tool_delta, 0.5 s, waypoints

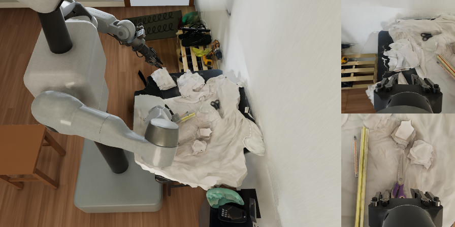R 19 1173 551, 20 97 11, 48 0 -87, 46. L -52 1044 961, 62 78 -5, -1 -5 -100, 35. Camera 1239, 0 85 53, 100 0 0

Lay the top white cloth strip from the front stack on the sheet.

R459569425501520500501 L488499553513472477499
